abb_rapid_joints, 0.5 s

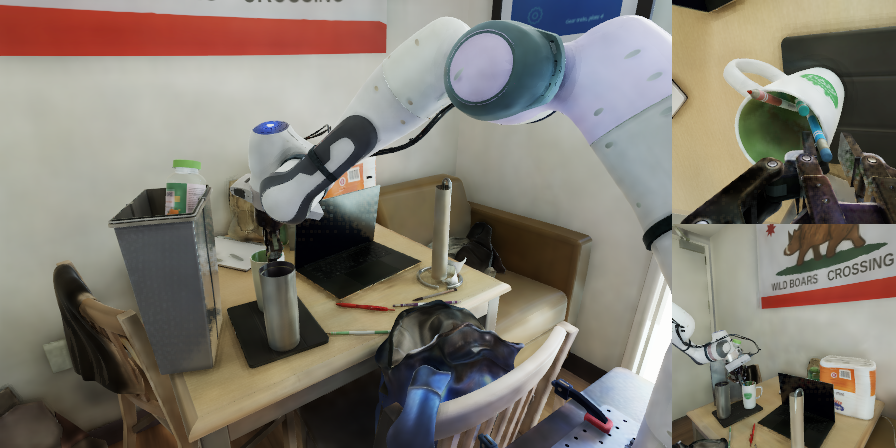R joints 8 41 10 -87 -27 144 -44, 759 206 183, 34 -5 -94, -91 22 -34, 24. Camera -58 507 586, 80 -48 -36, -52 -85 -3
MoveAbsJ [8.4,40.5,10.2,-86.9,-26.8,143.5,-44.2], vmax, fine, tool0;
g_MoveTo 23.9;

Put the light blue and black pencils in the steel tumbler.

MoveAbsJ [9.9,41.5,8.7,-85.6,-27.7,143.2,-41.9], vmax, fine, tool0;
g_MoveTo 23.6;
